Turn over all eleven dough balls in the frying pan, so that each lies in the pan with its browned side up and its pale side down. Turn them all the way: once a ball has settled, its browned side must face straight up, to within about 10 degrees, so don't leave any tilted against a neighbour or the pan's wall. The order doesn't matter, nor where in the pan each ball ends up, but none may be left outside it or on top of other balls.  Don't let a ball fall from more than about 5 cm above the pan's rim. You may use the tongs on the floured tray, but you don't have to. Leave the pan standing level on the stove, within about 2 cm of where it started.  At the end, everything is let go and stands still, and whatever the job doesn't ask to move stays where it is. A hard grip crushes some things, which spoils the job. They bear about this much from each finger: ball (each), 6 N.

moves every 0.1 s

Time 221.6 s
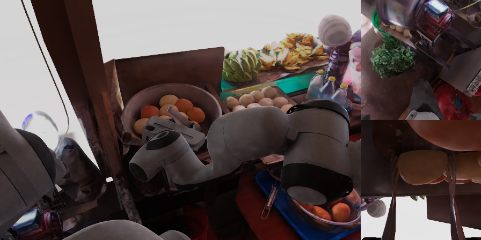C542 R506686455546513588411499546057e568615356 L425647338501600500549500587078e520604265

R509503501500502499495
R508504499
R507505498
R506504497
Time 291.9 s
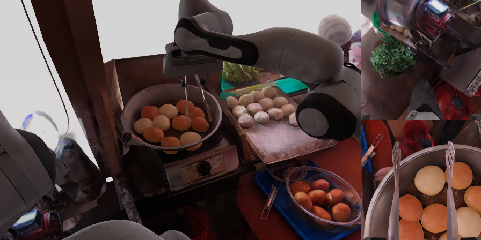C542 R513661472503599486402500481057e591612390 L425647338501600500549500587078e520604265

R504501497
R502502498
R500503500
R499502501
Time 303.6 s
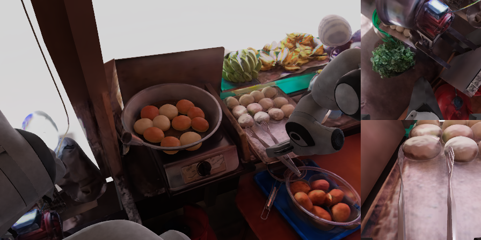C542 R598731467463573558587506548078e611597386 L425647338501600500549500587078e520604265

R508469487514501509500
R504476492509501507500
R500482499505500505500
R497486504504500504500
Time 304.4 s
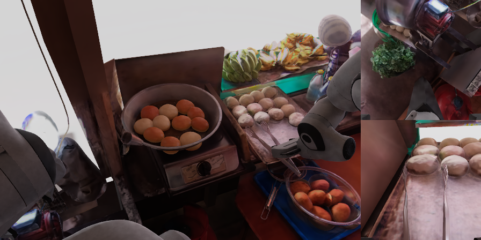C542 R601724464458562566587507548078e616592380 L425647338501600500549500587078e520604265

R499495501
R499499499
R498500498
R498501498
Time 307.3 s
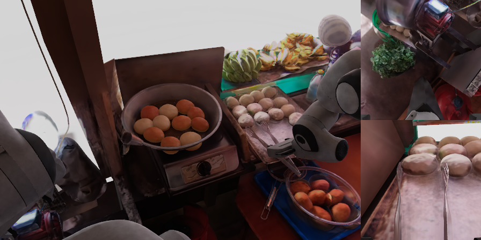C542 R599730469459561567588507548078e611597386 L425647338501600500549500587078e520604265

R493518513
R493518513
R492519514e483518514
R492520513e483518515
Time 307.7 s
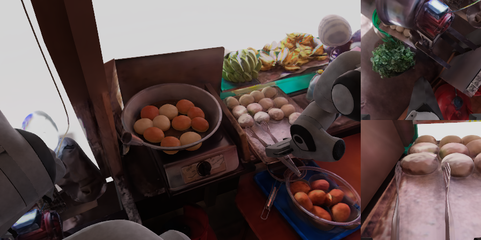C542 R598731471458561567587506548078e610599388 L425647338501600500549500587078e520604265

R493518512
R494518512
R495517513
R496517514
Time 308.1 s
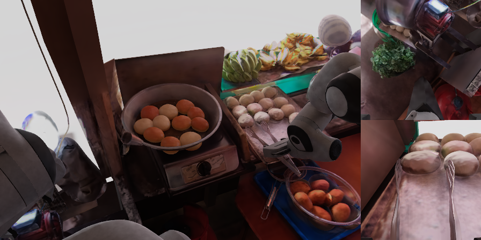C542 R596733472458561567587506548078e608601389 L425647338501600500549500587078e520604265

R496515513
R496516512
R495516512
R495515511
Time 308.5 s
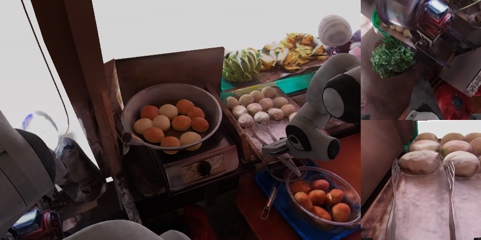C542 R596734474458561567587506548078e607602390 L425647338501600500549500587078e520604265

R495515510
R496515508
R497515507
R497514506
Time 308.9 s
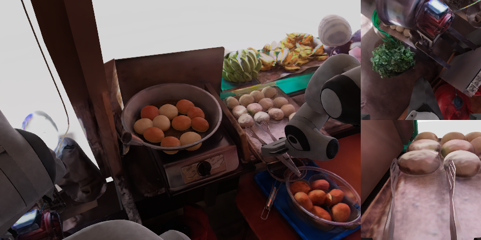C542 R595735475459561567587506548078e606603391 L425647338501600500549500587078e520604265

R497514506
R497514506
R497514506
R497513505
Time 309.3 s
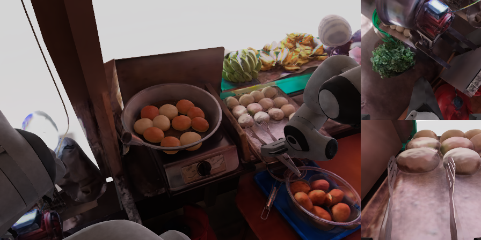C542 R595736476459562567588507548078e606604391 L425647338501600500549500587078e520604265

R498511504e489510505
R498507502e491507502
R499503501
hold
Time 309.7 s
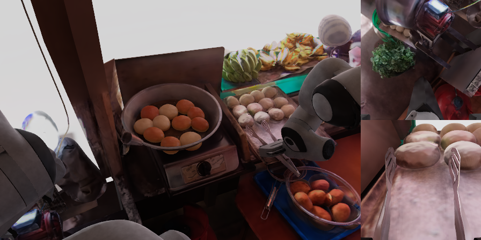C542 R594739477459562567588508547078e603606393 L425647338501600500549500587078e520604265

R500500500
hold
hold
hold
hold
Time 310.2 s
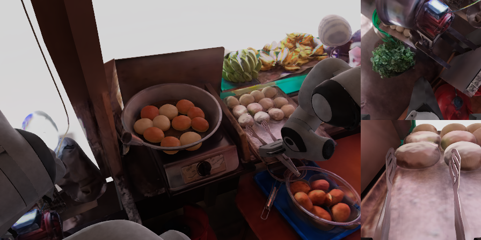C542 R594739477459562567588508547078e603606393 L425647338501600500549500587078e520604265

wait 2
R500499500
R500498500
R500498500
R500498499
R500498499500500500495
R500498499500500500495
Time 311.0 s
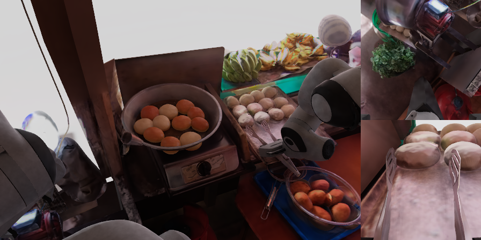C542 R594739477459562567588507547072e603606393 L425647338501600500549500587078e520604265

R500498499500500500495
R500498499500500500495
R500498499500500500495
R500498499500500500495
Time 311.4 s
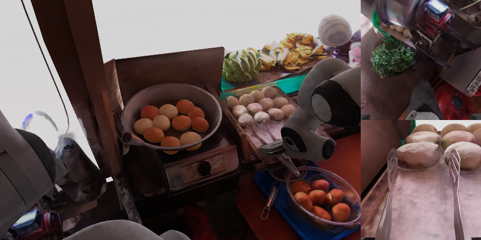C542 R594739477459562567588507547064e602606393 L425647338501600500549500587078e520604265

R500498499500500500495
R500498499500500500495
R501498500500500500495
R501498499500500500495
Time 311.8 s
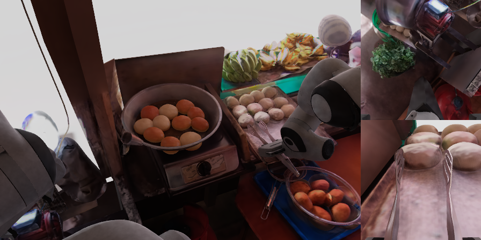C542 R594739477459562567588508547056e602606393 L425647338501600500549500587078e520604265

R502499500
R502499499
R502499499
R502499499
R502499499
R502488499
R503477498
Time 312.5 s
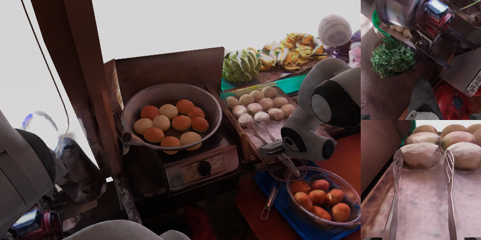C542 R594738477459562567588507547057e603605392 L425647338501600500549500587078e520604265

R503454496
R502432494499499501500
R499418491494497500500
R497410488489495500500
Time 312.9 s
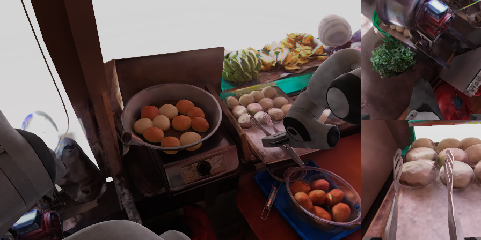C542 R596724477460566564588508546057e608598385 L425647338501600500549500587078e520604265

R494419487486494500500
R492431488486494499500
R493448489487494498500
R495460490487494498500
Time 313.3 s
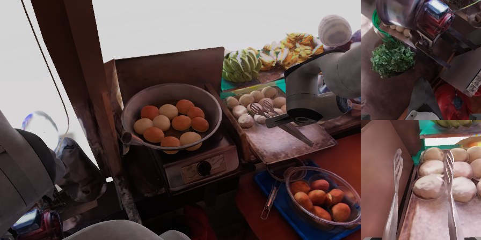C542 R593703475458575551586515549057e617588373 L425647338501600500549500587078e520604265

R495466491487493497500
R495468491487493497500
R492464491486492497500
R490460490485491498500
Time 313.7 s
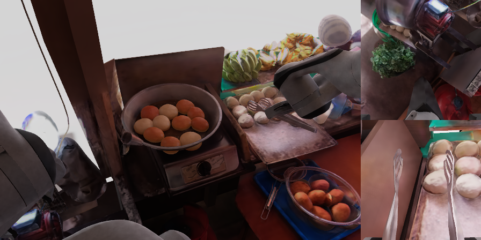C542 R590695475459584536583519553057e622585367 L425647338501600500549500587078e520604265

R486453490483489496500
R482447490482486495500
R472442494484483493500
R464440499487480492500
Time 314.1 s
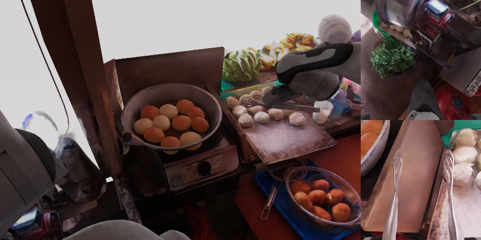C542 R583681471459590513576525560057e627583361 L425647338501600500549500587078e520604265

R455445504492478490500
R447450506496476489500
R446461508499477489500
R448472510501479490500
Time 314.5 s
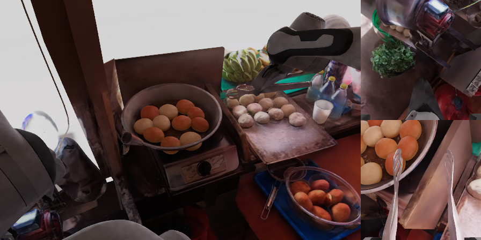C542 R569664470464593500562524575057e625583361 L425647338501600500549500587078e520604265

R453480513503481490500
R456485514504482490500
R457485514505481491500
R457484513506481492500
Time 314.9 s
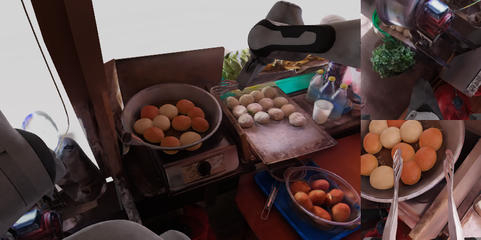C542 R555659471470595498550517585057e619585365 L425647338501600500549500587078e520604265

R456483513506480492500
R455483513506480492500
R454484514506480492500
R467489514505485493500
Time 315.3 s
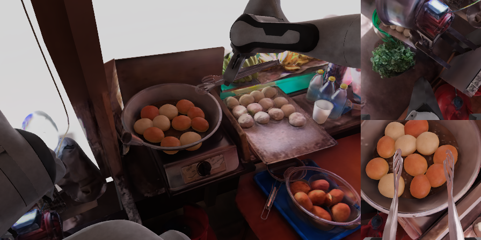C542 R541654472474597498535511593057e613587369 L425647338501600500549500587078e520604265

R467490514505485493500
R466490514505484493500
R462488513506484492500
R466489512505486493500
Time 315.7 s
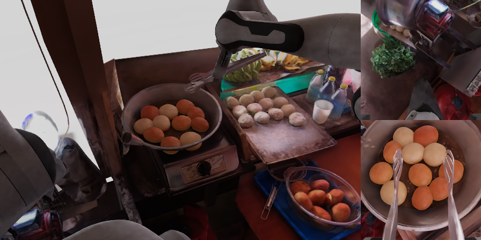C542 R531651473478598499524506597057e608591372 L425647338501600500549500587078e520604265

R469491512504487493500
R474493512503489494500
R479493512503490494500
R482494512503491495500
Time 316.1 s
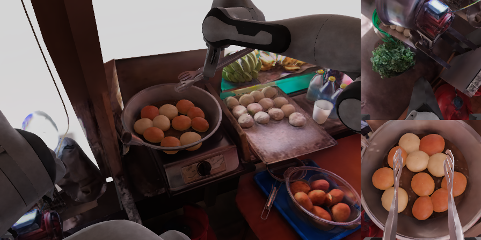C542 R524649474480598499516504599057e603594376 L425647338501600500549500587078e520604265

R485494511503492495500
R488495510503493495500
R489496509503494495500
R490496508503494495500
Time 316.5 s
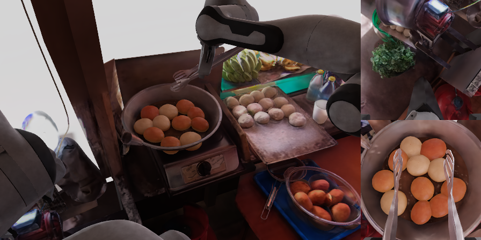C542 R519648475482598499511503599057e600597378 L425647338501600500549500587078e520604265

R490496507503494495500
R491496507503494496500
R494497507502495496500
R497497507502496496500
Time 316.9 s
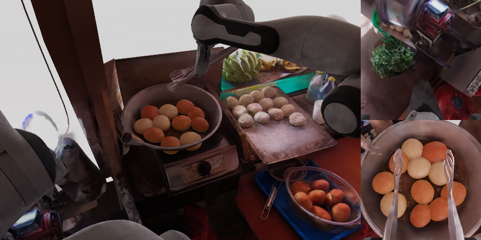C542 R516648475483599499509502600057e598599379 L425647338501600500549500587078e520604265

R500498507502496496500
R501498507502497497500
R501498506502497497500
R501498506502497497500
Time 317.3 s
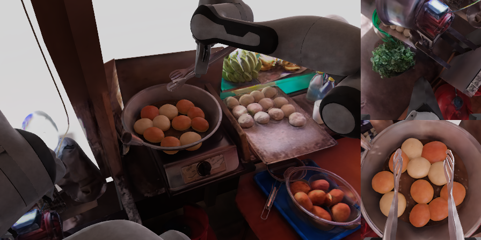C542 R516647475484599500507501600057e597599380 L425647338501600500549500587078e520604265

R501499506502498497500
R500500505
R500500503
hold
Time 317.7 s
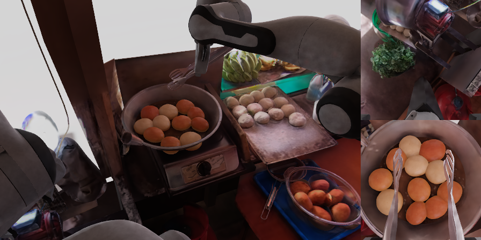C542 R516647476486599501506500600057e596600380 L425647338501600500549500587078e520604265

hold
hold
hold
hold
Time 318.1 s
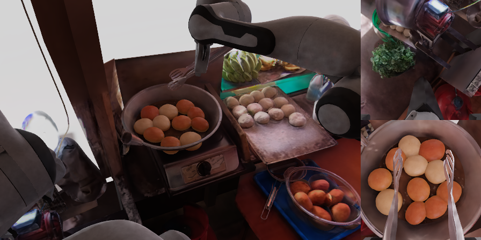C542 R516647477487599501506500600057e596601381 L425647338501600500549500587078e520604265

hold
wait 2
R501507502499498502500
R502514506499497503500
R502527514499494504500
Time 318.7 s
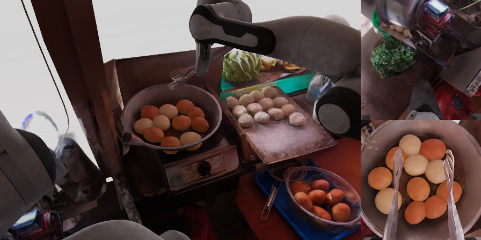C542 R517648478487599501503500600057e596601382 L425647338501600500549500587078e520604265

R501538519499493506500
R498543522499493507500
R496547523499493508500
R494546523499492508500
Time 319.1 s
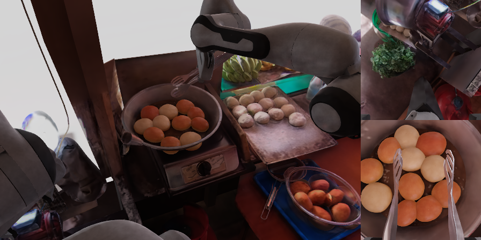C542 R519660484484599499494500600057e595605386 L425647338501600500549500587078e520604265

R493545523499492508500
R493532517499494507500
R492528518500495507500
R491524518500496507500
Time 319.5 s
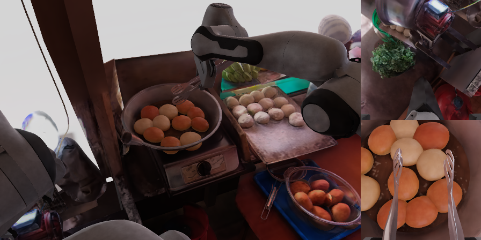C542 R519671489481598497487501599057e594610390 L425647338501600500549500587078e520604265

R491522517500496507500
R491522517500496507500
R491519515500497506500e500518516
R491513512500498506500
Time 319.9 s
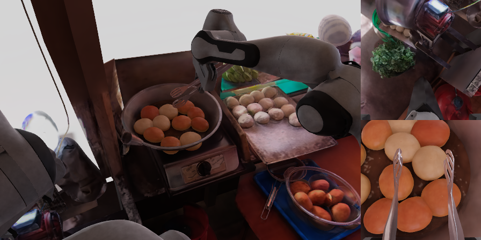C542 R519677492479598495482501598057e594613394 L425647338501600500549500587078e520604265

R492511510500499505500
R494509510501500504500
R494510509501500503500
R494511508501499503500
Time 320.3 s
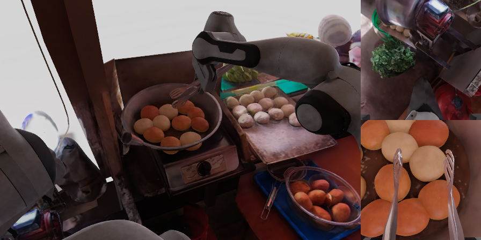C542 R518680494477597494480502598057e594616396 L425647338501600500549500587078e520604265

R494512508501499504500
R494512508501499504500
R494509507501500504500
R494506505500501504500
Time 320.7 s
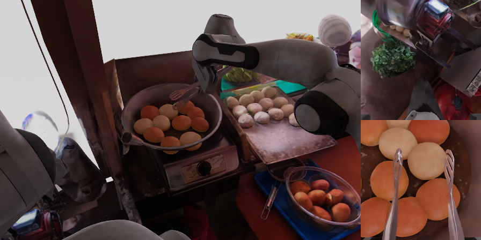C542 R519682495476597493479501598057e594617397 L425647338501600500549500587078e520604265

R493503504500501503500
R493502504501501503500
R493502503501501503500
R493502503500501503500
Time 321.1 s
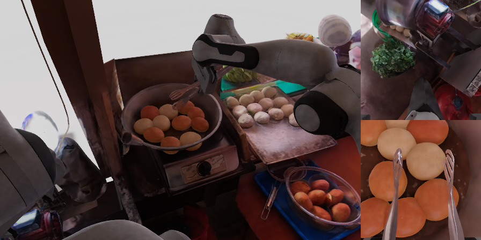C542 R518683496476597494479501598057e594617398 L425647338501600500549500587078e520604265

R494502502500501503500
R495502502
R497501502
hold
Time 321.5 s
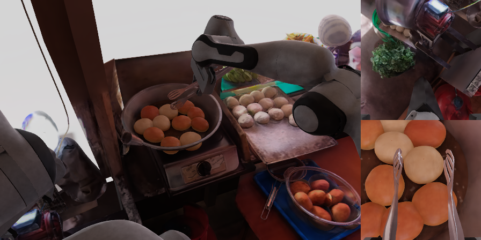C542 R517683496474596494479501598057e594618398 L425647338501600500549500587078e520604265

hold
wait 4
R497509499
R493517498500500498500
R490526498
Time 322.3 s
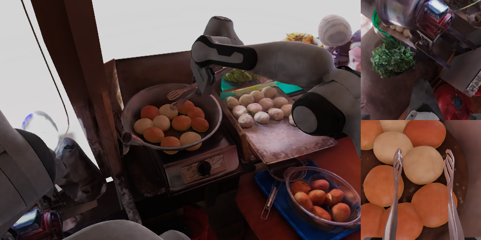C542 R516685496473596494479501598057e593619398 L425647338501600500549500587078e520604265

R487532497
R487530498
R489525499
R492515500
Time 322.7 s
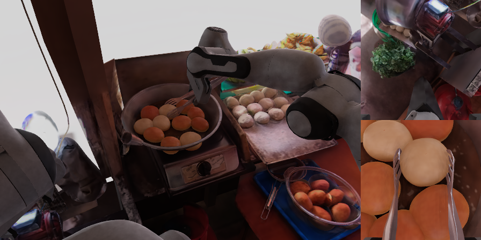C542 R513694495474596493479501598057e591623399 L425647338501600500549500587078e520604265

R494507500
R496502500
R497499500
R497499499
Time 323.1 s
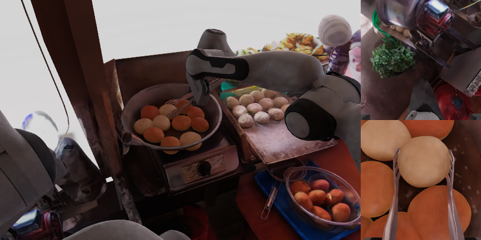C542 R513695496474596494479501598057e590624400 L425647338501600500549500587078e520604265

R498500499
R498500499501501500495
R498500499501501500495
R499500499500501500495
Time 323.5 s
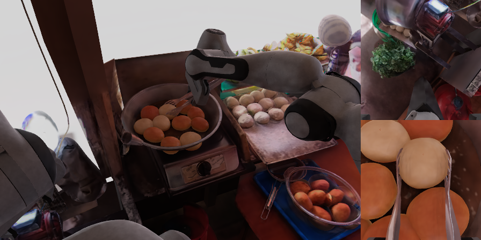C542 R512695496474596494479500598052e590624400 L425647338501600500549500587078e520604265

R500501499500501499495
R501501499500501499495
R501501499500501499495
R501501499500501499495
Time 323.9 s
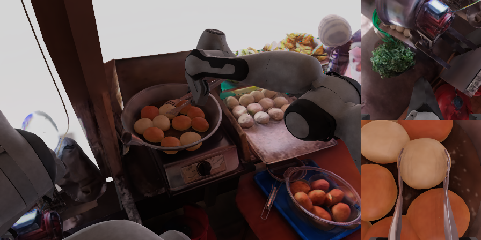C542 R512695495474596494479500598049e590624399 L425647338501600500549500587078e520604265

R501501499500501499495
R499483499501500494509
R497466499502500488500
R496455498503499485500
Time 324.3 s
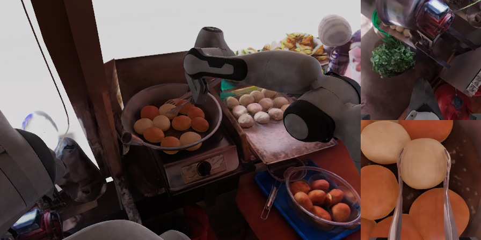C542 R511691495479598495480501598049e589624399 L425647338501600500549500587078e520604265

R494449498504499484500
R495453498505498483500
R499459499505497483500
R508463491505493481500
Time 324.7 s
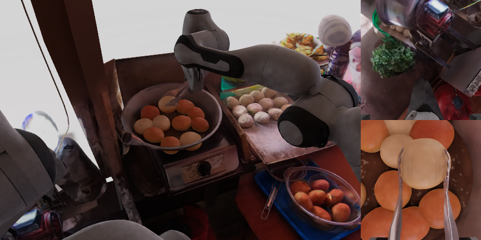C542 R510678492492600497478501598049e586626397 L425647338501600500549500587078e520604265

R516465484506490480500
R520473479507485481500
R521478475506480482500
R517482476505476483500
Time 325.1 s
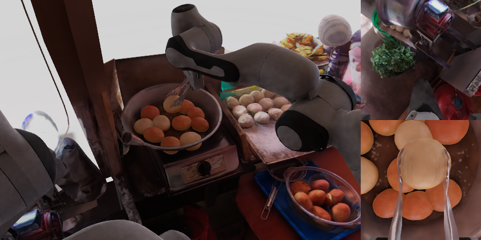C542 R511670487512599506465498594049e583623392 L425647338501600500549500587078e520604265

R512485479505475484500
R505487484506474485500
R500489488507474485500
R496490490508474486500
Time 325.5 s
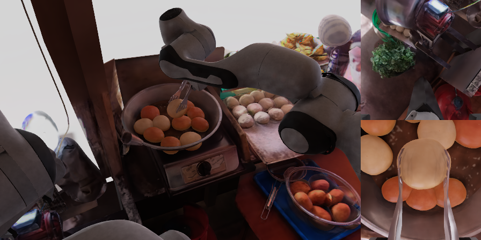C542 R509667482523596517443498582049e581618386 L425647338501600500549500587078e520604265

R494490490509474486500
R492490490509474487500
R491489490510474487500
R491489489510474488500
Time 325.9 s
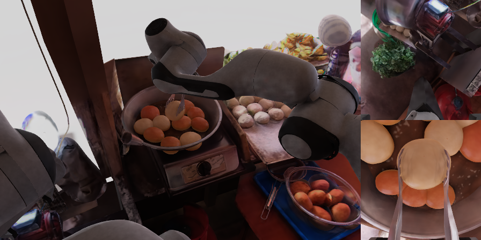C542 R503666479527590534425498566049e579616381 L425647338501600500549500587078e520604265

R492489488511474488500
R492489487511474489500
R493490486512474489500
R495491484512474490500
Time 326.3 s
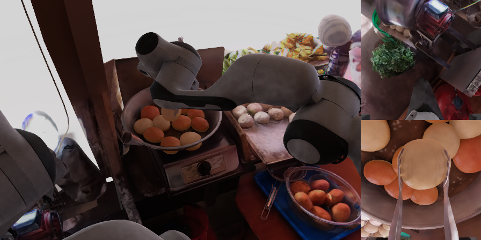C542 R496664476523582552411497545049e579612375 L425647338501600500549500587078e520604265

R498492482513474490500
R500492479513474491500
R502493478513474492500
R507493474513475493500e531464480
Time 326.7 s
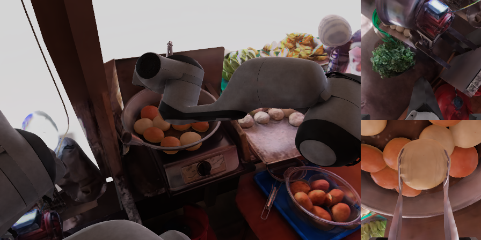C542 R491663472513572569402498521049e582605370 L425647338501600500549500587078e520604265

R511494470513475495500
R515495467513476497500
R517496463513476498500
R519500461515478499500
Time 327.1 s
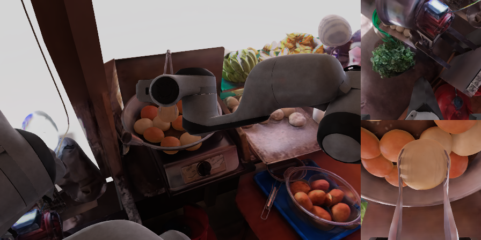C542 R491663465496559580400499496049e588598365 L425647338501600500549500587078e520604265

R520503461517480500500
R519516464518486500500
R517527467519491501500
R513523476514495501500
